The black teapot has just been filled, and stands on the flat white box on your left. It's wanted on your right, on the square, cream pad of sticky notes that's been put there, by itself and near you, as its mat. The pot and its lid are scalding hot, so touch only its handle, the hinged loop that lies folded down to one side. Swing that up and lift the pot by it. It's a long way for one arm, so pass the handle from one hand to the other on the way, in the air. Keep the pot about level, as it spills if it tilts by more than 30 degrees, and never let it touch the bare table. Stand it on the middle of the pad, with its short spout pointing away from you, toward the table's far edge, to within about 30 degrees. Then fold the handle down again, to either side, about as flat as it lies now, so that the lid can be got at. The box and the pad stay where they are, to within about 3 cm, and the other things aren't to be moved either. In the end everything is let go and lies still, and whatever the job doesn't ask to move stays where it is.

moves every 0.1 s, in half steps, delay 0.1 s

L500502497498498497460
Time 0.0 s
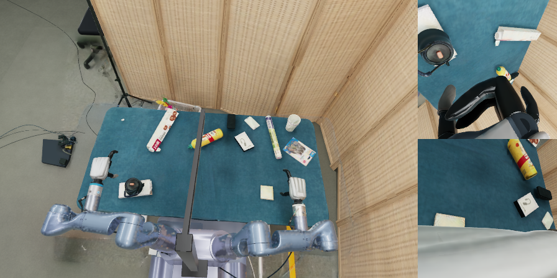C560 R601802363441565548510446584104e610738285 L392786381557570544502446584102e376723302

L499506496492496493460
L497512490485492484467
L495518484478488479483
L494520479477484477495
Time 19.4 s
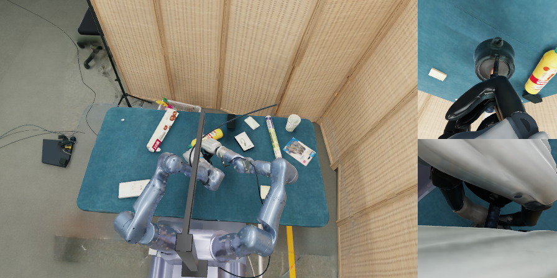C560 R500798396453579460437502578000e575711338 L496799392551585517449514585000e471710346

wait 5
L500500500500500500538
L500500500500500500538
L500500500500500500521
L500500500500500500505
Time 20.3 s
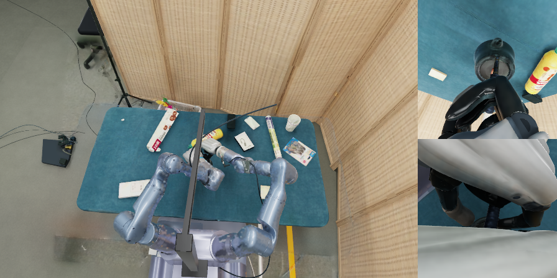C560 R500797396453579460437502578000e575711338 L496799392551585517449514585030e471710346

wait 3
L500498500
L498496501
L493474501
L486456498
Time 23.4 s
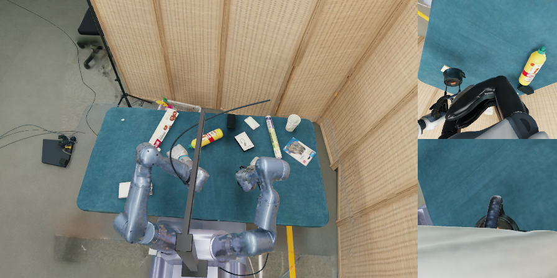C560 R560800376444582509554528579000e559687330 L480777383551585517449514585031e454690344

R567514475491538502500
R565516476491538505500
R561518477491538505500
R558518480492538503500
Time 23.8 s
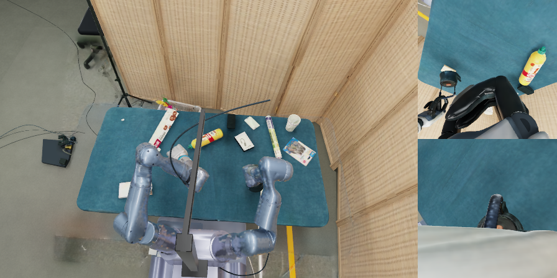C560 R573803372446582519572534560000e561687330 L480777383551585517449514585031e454690344

R533512487495522504500
R526514487495522504500
R528516488494528505500
R524512489495522504500
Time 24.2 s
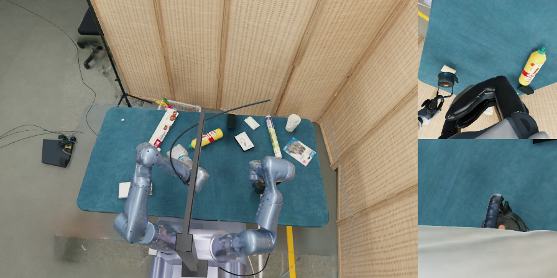C560 R580805369448581527582538544000e564689331 L480777383551585517449514585031e454690344

R521512491495524504500
R519514492494526505500
R517510492495522504500
R513510494498522504500
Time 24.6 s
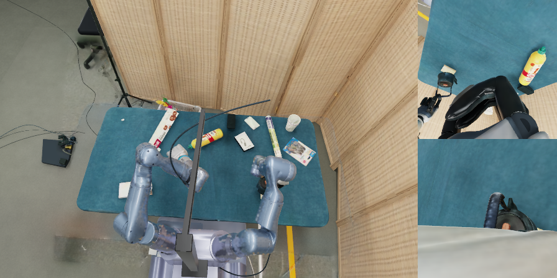C560 R584807368451581533587541528000e566692332 L480777383551585517449514585031e454690344

R512512496497524505500
R512512493495524504500
R511510494497526505500
R511512494497526505500
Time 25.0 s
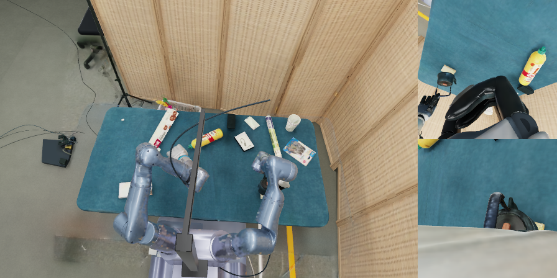C560 R586809367455580539589545512000e568694333 L480777383551585517449514585031e454690344

R509508495498516504500
R503506495498508501500
R505504496498508501500
R503504498
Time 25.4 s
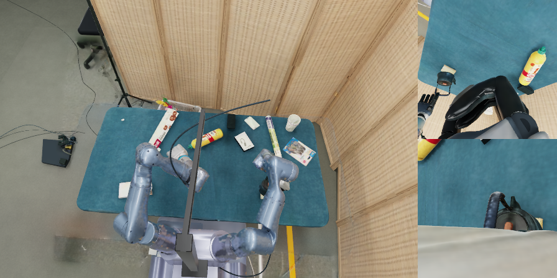C560 R587810367457579544588547501000e569696334 L480777383551585517449514585031e454690344

R503504498
hold
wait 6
R501508502497498502500
R501518502495496504500
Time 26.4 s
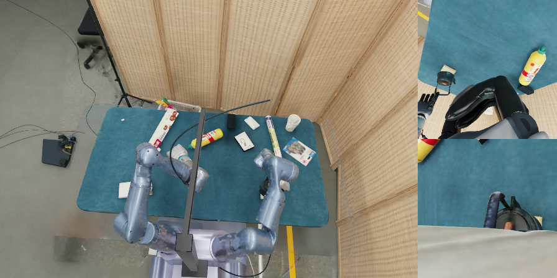C560 R588811366457580543588547500000e570697334 L480777383551585517449514585031e454690344

R500522500495496507500
R499522498493496508500
R500514500
R498510494498500504500
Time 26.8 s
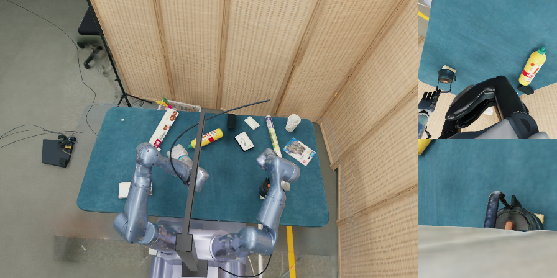C560 R588815366453579538586551501000e572701335 L480777383551585517449514585032e454690344

R497510490
R498508494500498503500
R498508494498498504500
R497510492498498504500
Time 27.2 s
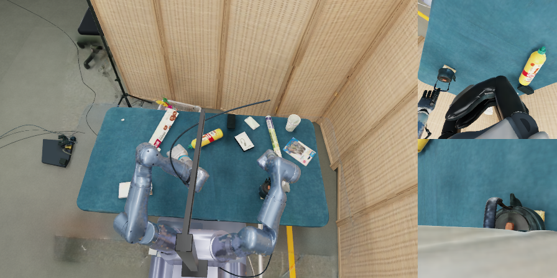C560 R588817365451579537585552501000e573702335 L480777383551585517449514585032e454690344

R496506495
R495508497
R498510497498498501500
R498506497
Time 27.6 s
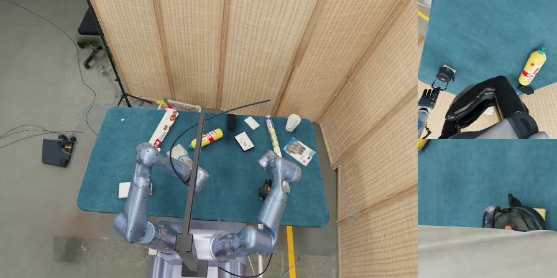C560 R588818364450579536585553501000e574702335 L480777383551585517449514585032e454690344

hold
hold
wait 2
R502500499502494503500
R503500498502488506500
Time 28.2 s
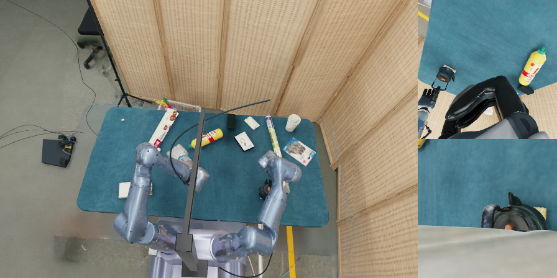C560 R588819364449578535584554502000e575703334 L480777383551585517449514585032e454690344

R512498498505480509500
R514496502507476512500
R528500503511490520500
R536506507511506527500
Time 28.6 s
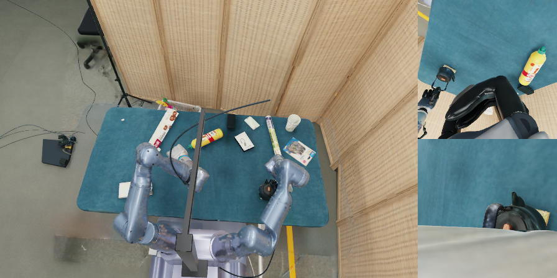C560 R590819363438573529578560516000e581701330 L480777383551585517449514585032e454690344

R545512508512516528500
R542518510514518530500
R536526510511518530500
R530530509510520528500
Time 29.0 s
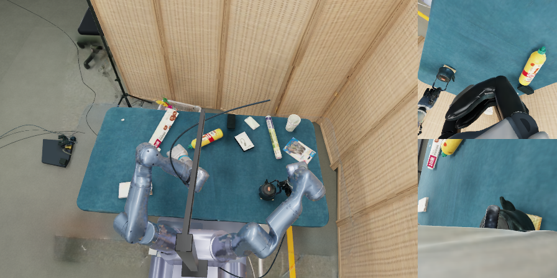C560 R599822364427556538565574516000e594707321 L480777383551585517449514585032e454690344

R517522505505514519500
R508520504504512515500
R505520506504510515500
R508520501503508513500
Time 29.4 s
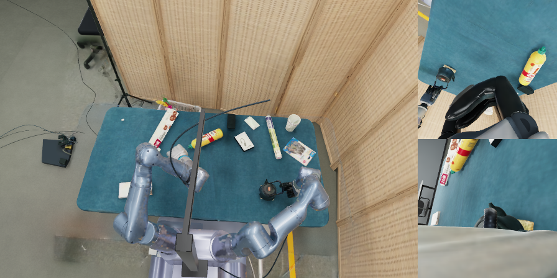C560 R602826366424544547556582514000e601717316 L480777383551585517449514585032e454690344

R504516502503506510500
R502514503502506509500
R501514502501504504500
R503514500
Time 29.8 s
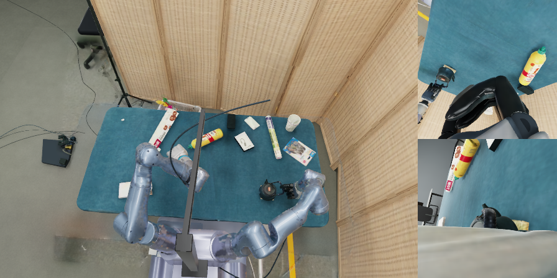C560 R604830366422539550551585514000e603724314 L480777383551585517449514585032e454690344

R503514500500502503500
R503512500
R500506500
hold
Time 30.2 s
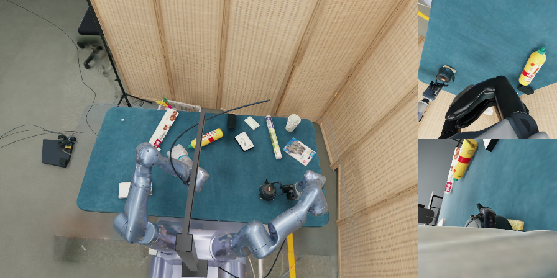C560 R604832366423538551550586513000e603727314 L480777383551585517449514585032e454690344

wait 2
R500500500500500500538
R500500500500500500538
R500500500500500500522
R500500500500500500506
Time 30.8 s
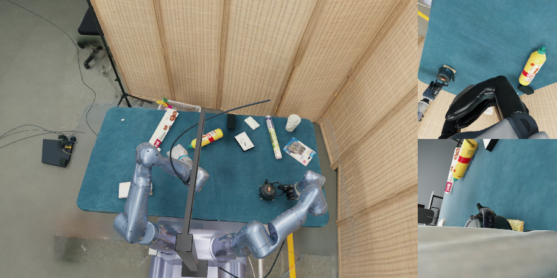C560 R604832366423538551550586513029e603727314 L480777383551585517449514585032e454690344

hold
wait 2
R501498502
R503498500
R522488498
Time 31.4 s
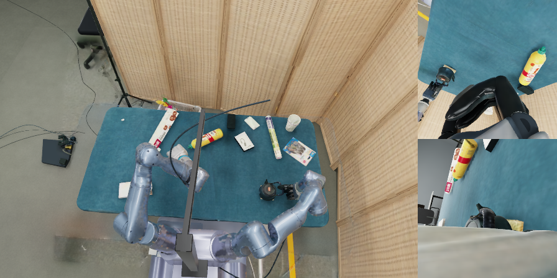C560 R604832366423538551550586513030e603727314 L480777383551585517449514585032e454690344

R539480494
R546460494
R538444493
R533420497
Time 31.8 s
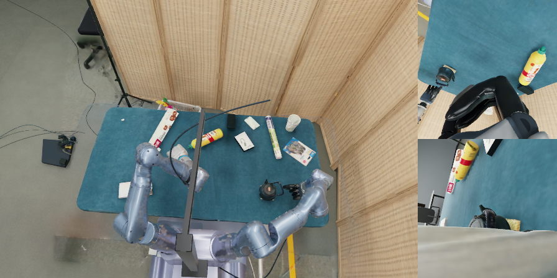C560 R611826365422538550550586513030e604726312 L480777383551585517449514585032e454690344

R529406498
R520422499
R514442499
R506470501
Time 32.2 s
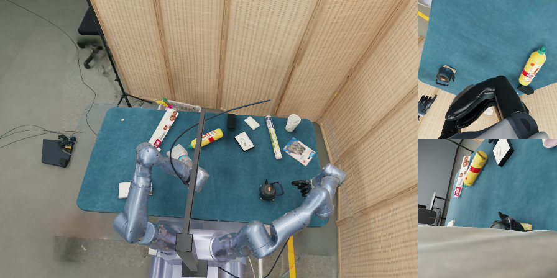C560 R617810364423538551550586513030e604719310 L480777383551585517449514585032e454690344

R502488503
hold
hold
hold
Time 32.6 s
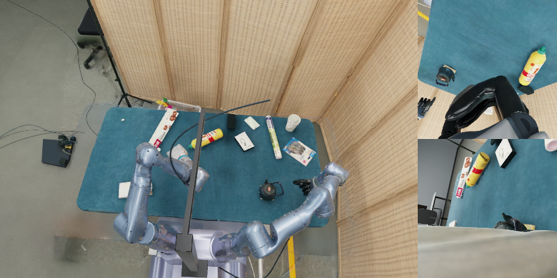C560 R618808364423538551550586513030e604718310 L480777383551585517449514585032e454690344

hold
hold
hold
hold
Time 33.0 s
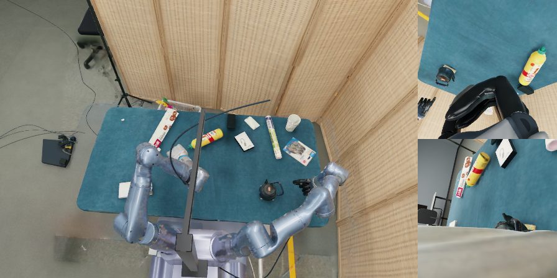C560 R617808364423538551550586513030e604717310 L480777383551585517449514585032e454690344

hold
hold
hold
hold
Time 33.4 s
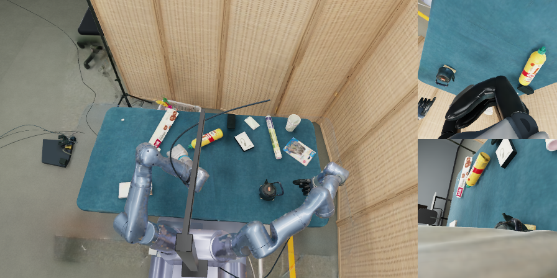C560 R617808364423538551550586513030e604717310 L480777383551585517449514585032e454690344

hold
hold
hold
hold
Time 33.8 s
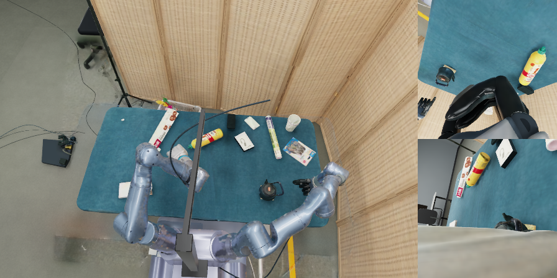C560 R617808364423538551550586513030e604717310 L480777383551585517449514585032e454690344

done
